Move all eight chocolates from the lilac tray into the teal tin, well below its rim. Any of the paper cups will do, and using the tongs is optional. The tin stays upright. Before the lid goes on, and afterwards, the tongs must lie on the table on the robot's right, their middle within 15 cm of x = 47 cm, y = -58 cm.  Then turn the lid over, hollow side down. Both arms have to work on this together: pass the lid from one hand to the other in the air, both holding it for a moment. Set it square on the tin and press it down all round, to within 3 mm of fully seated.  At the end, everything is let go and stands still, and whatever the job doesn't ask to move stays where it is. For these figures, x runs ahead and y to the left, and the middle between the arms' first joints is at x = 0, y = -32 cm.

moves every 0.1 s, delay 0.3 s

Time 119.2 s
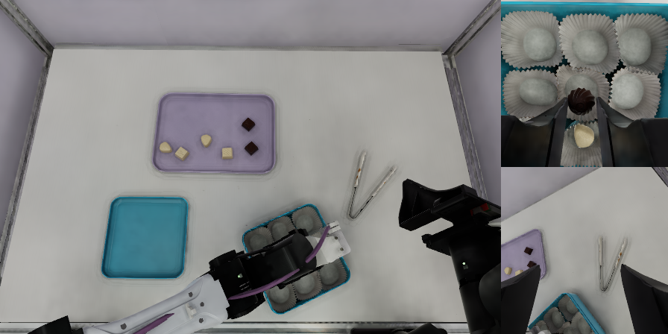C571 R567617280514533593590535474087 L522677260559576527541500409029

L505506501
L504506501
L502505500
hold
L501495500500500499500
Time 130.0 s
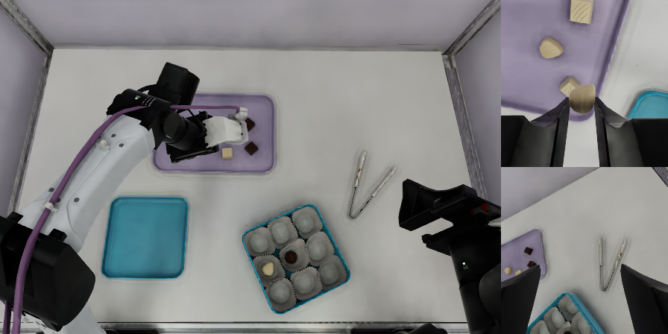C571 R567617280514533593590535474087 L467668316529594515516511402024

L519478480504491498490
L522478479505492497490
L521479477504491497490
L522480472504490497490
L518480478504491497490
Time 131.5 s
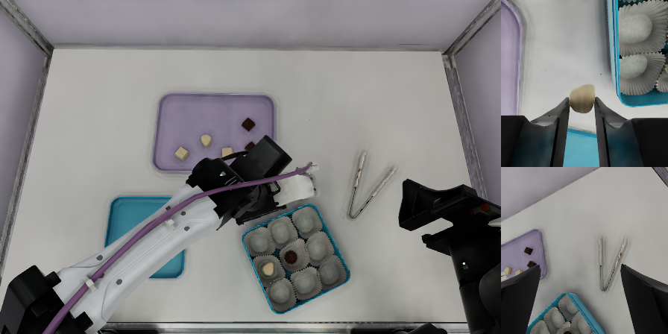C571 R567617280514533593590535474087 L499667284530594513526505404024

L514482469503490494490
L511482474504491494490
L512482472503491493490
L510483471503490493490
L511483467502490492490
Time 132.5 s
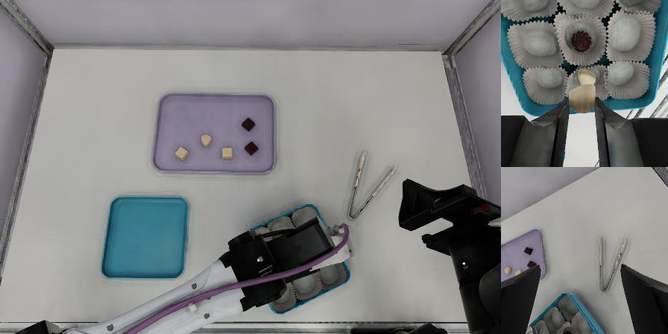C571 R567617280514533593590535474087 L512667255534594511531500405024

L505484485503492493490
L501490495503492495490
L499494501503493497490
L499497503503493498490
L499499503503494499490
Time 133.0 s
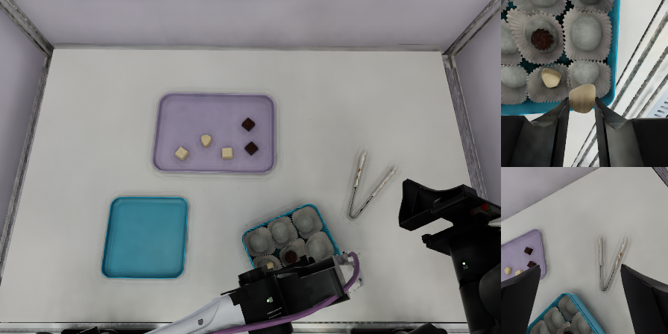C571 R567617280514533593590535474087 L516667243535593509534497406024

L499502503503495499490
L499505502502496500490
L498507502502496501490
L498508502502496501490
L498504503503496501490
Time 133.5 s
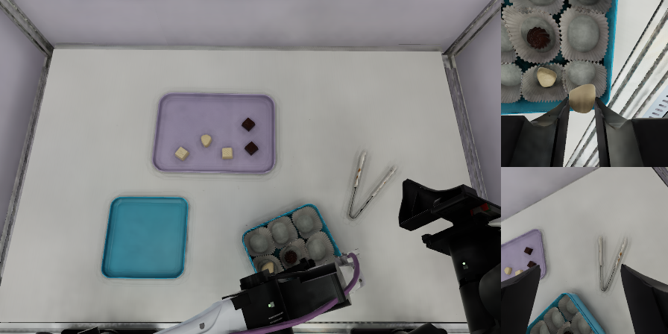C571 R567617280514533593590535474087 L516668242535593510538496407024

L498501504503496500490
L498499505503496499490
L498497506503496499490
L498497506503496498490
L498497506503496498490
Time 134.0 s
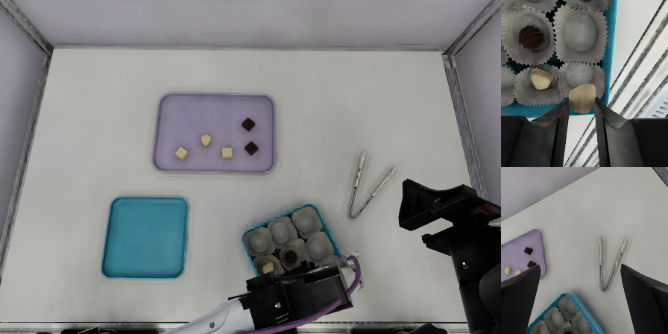C571 R567617280514533593590535474087 L516671241532594509538496408024

L498497505503497499490
L498495504503498499490
L500493503502499498490
L500493502
L500494501
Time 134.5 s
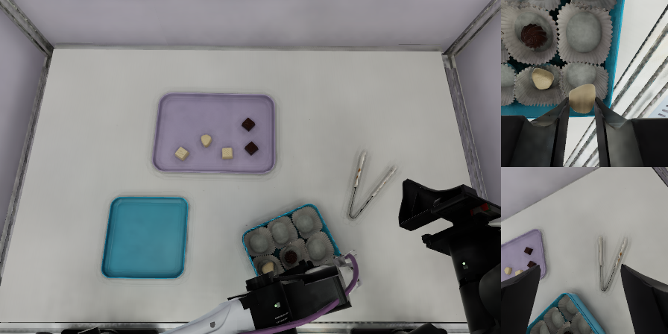C571 R567617280514533593590535474087 L515672242531594511540498408024

L500494500
L501496500
L500499499
hold
hold
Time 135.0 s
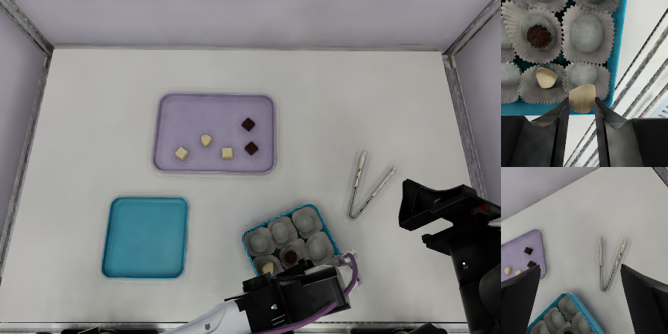C571 R567617280514533593590535474087 L516670242533594513541499409024

L500507500499500502490
L500512500499500504490
L500519500498500505490
L500525500498500507490
L500530500498500508490
L500530500498500509490
L501525501498500507490
L502520502498500506490
L503513502499500504490
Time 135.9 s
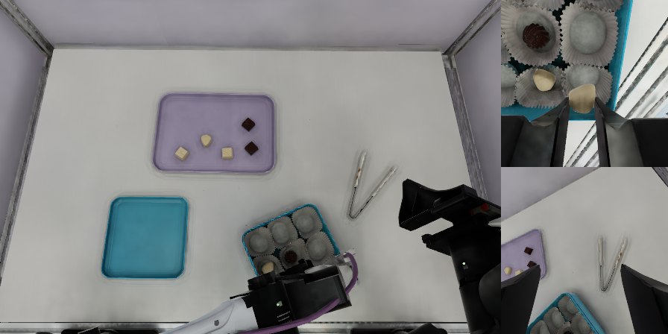C571 R567617280514533593590535474087 L515674242529595512541499409024

L504508501
L505505501500500501514
L505504502500500501508
L505504502500500501507
L505504502
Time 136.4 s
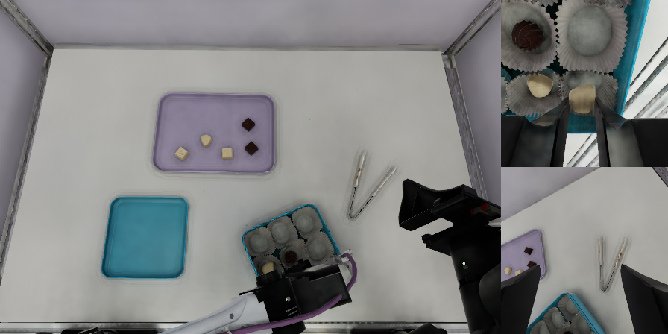C571 R567617280514533593590535474087 L514679242524597510541500409024

L504504501
L503503501
hold
L501495501500500499500
L500490500501500497500
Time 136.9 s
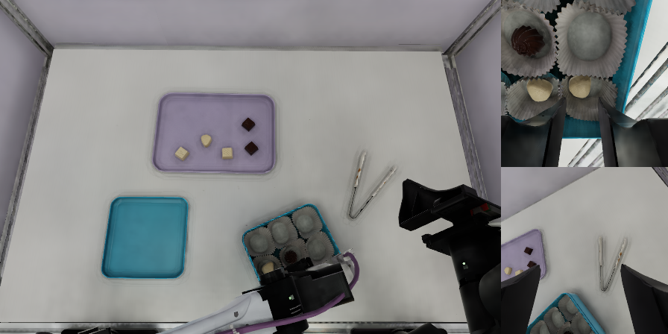C571 R567617280514533593590535474087 L515680242523597510541500409032

L499482499501500495500
L499473499502500493500
L499455500504500487500
L498440501505500483500
L493447515505498486500
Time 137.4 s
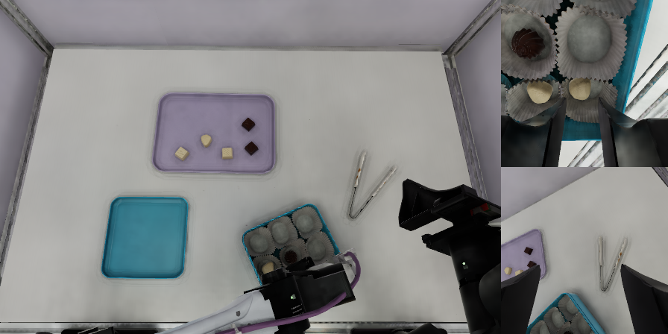C571 R567617280514533593590535474087 L516680243524596511541500409032

L488464528504496491500
L484484538502494497500
L481497544501493501500
L483499543501495501500
L484500543500496501500
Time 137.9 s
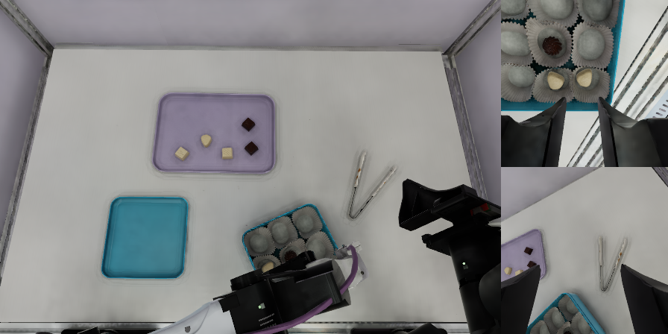C571 R567617280514533593590535474087 L517663248540590518544498410032

L488502530
L486504530499498502500
L485504530499499502500
L482503536499497502500
L484503530
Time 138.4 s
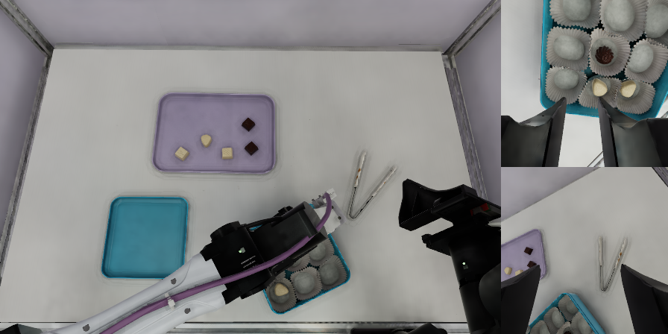C571 R567617280514533593590535474087 L511662265537590524554501416032

L482503528499498502505
L481504527498499502505
L477504533498498502500
L480504527498498502500
L478504526498498502500
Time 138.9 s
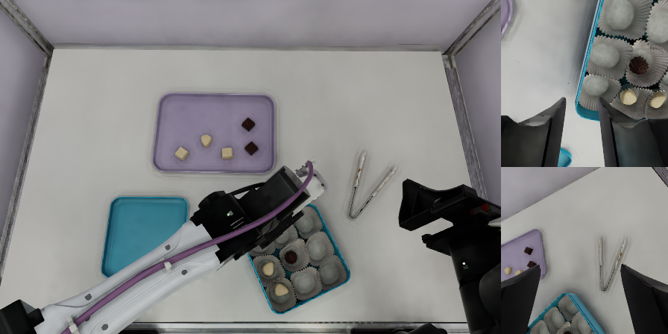C571 R567617280514533593590535474087 L505664278533590528560502420035

L478504524498499502500
L474504529498498501500
L476504524
L474505524498498501500
L475504522498499501500
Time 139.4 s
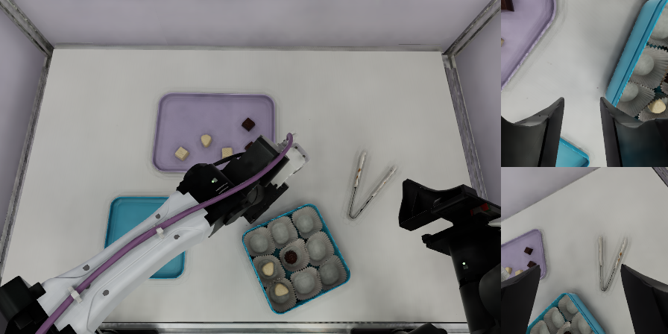C571 R567617280514533593590535474087 L498665290530591530566503425036

L473504527498498501500
L476504521
L473505521498498501505
L472505519498499501505
L468505523498498500500
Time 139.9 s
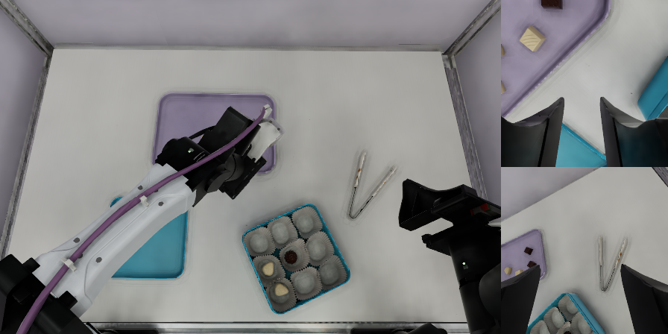C571 R567617280514533593590535474087 L487666302526591532572505430036

L473504519
L471505518498498500500
L472504517498499500500
L467505520498499500500
L472504516
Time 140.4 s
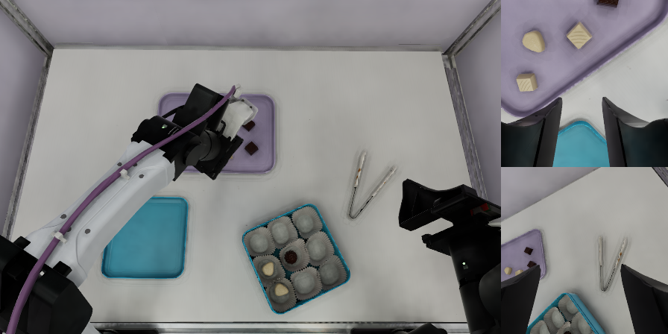C571 R567617280514533593590535474087 L476668312522591534577506436041

L470508513496499500500
L475510510496500500500
L475511510496500500500
L475511509496499500500
L483507504496500499500
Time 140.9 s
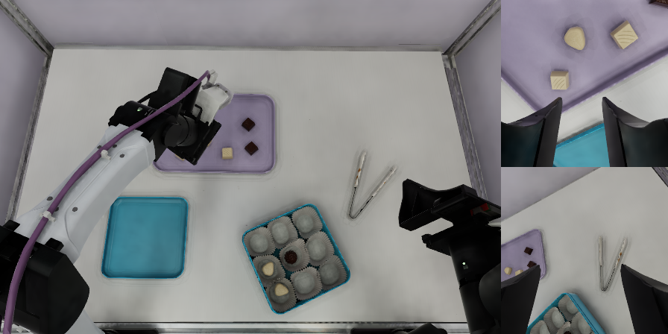C571 R567617280514533593590535474087 L465669320518592535580507441041

L491509500496502499500
L497511497495503499500
L498513497495503499500
L497514497495502499500
L496512497495502499500
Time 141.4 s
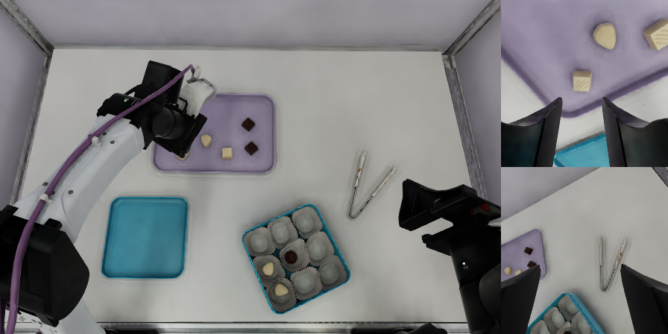C571 R567617280514533593590535474087 L457673323516593534582507444041

L496510498496502499500
L496509498496502499500
L496510497495502499500
L497507497496502499500
L498504497497502498500
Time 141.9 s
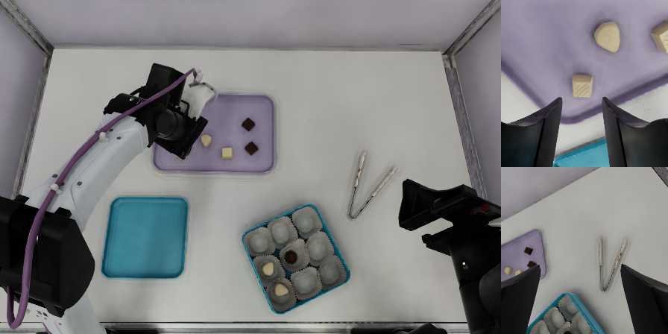C571 R567617280514533593590535474087 L457677324515594530582505443041

L498502495497502498500
L498501495497502498500
L498501495497502498500
L498501495497502498500
L498500496
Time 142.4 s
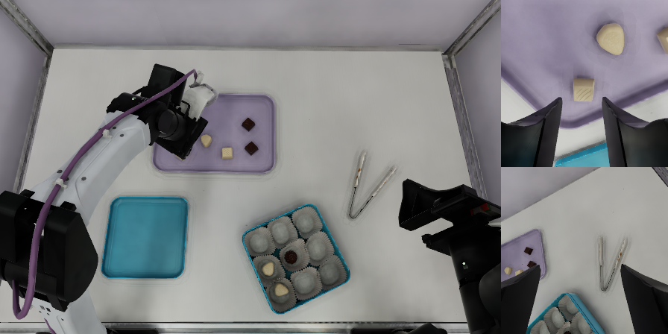C571 R567617280514533593590535474087 L456679324514595529582505443041

L499500497
L500500498
hold
hold
hold
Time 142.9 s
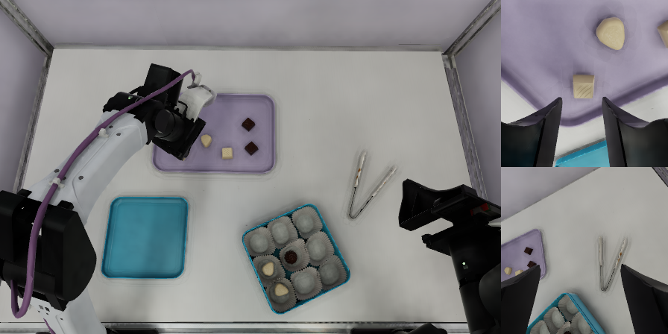C571 R567617280514533593590535474087 L456680323516595527581502442041

hold
L500507501499499501500
L500514500497499501500
L500520500496499502500
L499522499495499502500
L499518499496499502500
L499512501
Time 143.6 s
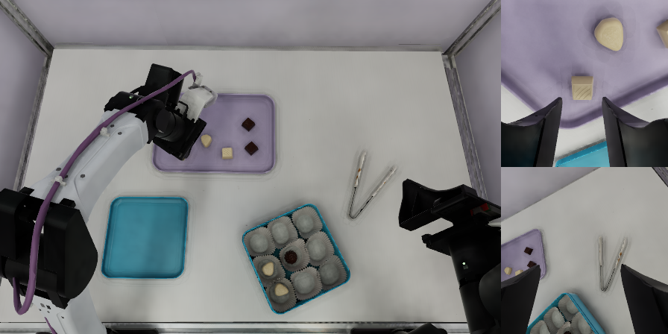C571 R567617280514533593590535474087 L456681323517595525581501441041

L499506501
L500502501
hold
hold
L500501501500499501468
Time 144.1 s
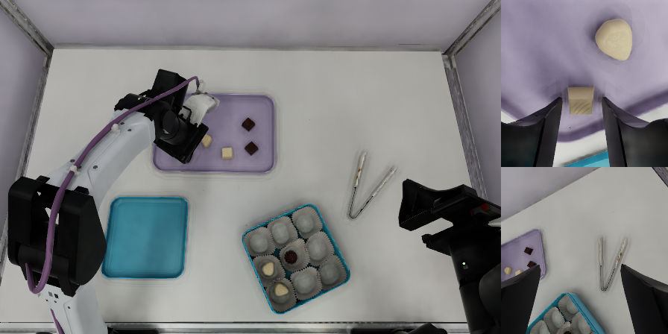C571 R567617280514533593590535474087 L456687322515597520581499441041

L499501502501499501468
L500501501500499501476
L499502500500499501484
L499501500500499501484
L499501500500500501484
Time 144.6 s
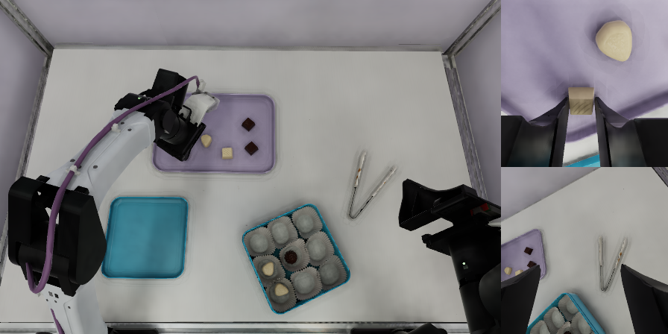C571 R567617280514533593590535474087 L456687323515597521581500441025

L500482501505500499490
L501463502509500497490
L505441499514501496490
L510420495519502494490
L510430494516502495490
L520449487512504495490
L529474478505506497490
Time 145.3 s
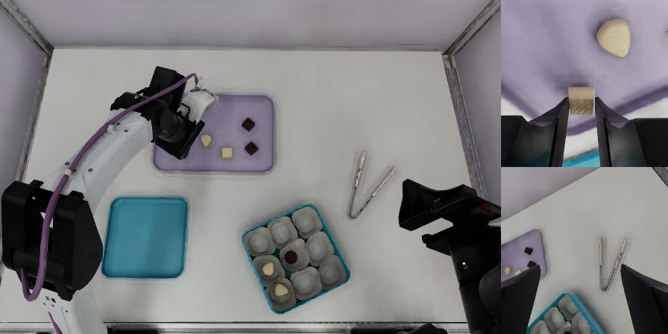C571 R567617280514533593590535474087 L456681323516596525581502442025

L536488470502508498490
L529490474501506498490
L527485474503506498490
L527483475504506497490
L531485470503507497490
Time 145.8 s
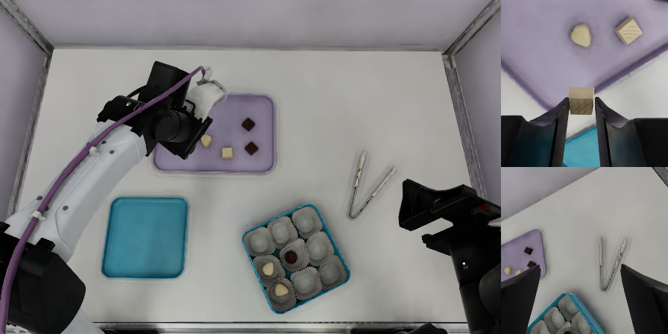C571 R567617280514533593590535474087 L465667319521592534577506436025

L528488475503506497490
L529489473503507497490
L527489472502507497490
L529489467502507497490
L524487474503506497490
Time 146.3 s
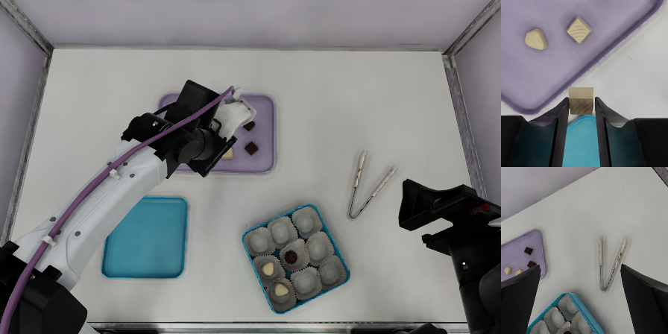C571 R567617280514533593590535474087 L476665310525592531570505429025

L525488469503507497490
L523489468503507497490
L525490464502507497490
L521490471502506496490
L522490469502507496490
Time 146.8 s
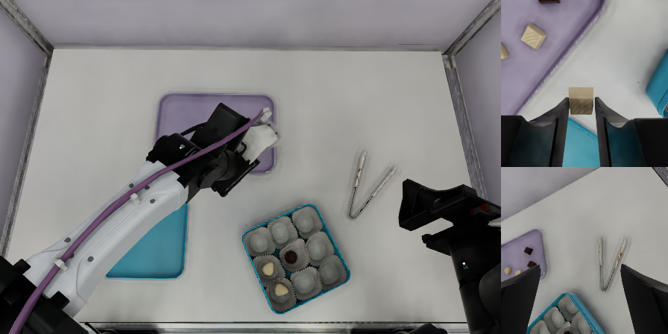C571 R567617280514533593590535474087 L487665299528592528563504422025

L519491466502507496490
L521491461502508496490
L519490467502507496490
L519490466502507496490
L515492468502506496490
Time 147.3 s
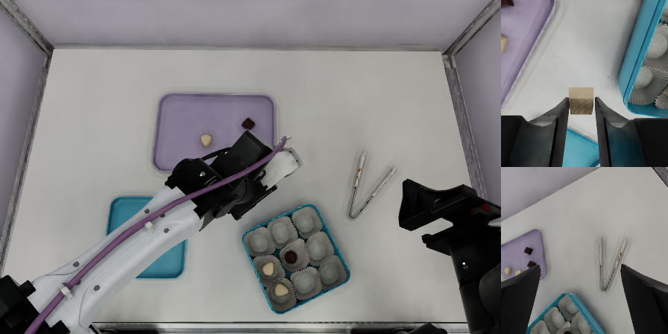C571 R567617280514533593590535474087 L495665287531592524555504416025

L513495467501506497490
L512494468501506497490
L510493478501504496490
L504499486501502498490
L501502491500501499490
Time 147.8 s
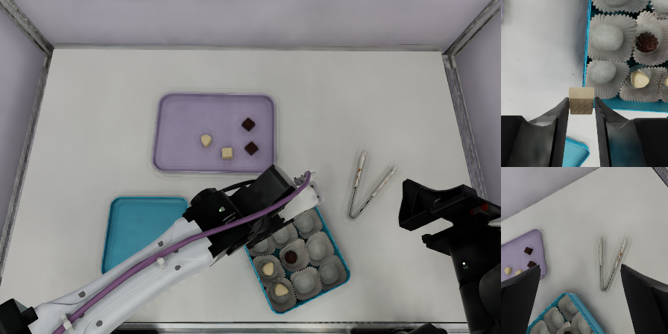C571 R567617280514533593590535474087 L502665274533592519545503411025

L501505493
L500507494500500500490
L501510493499500501490
L501511493
L501513493498501502490
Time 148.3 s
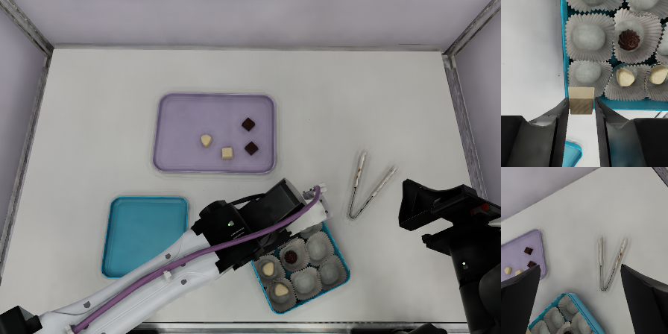C571 R567617280514533593590535474087 L504666270534592518542502409025

L501514493
L500512494
L500509495
L500506496
L499506496
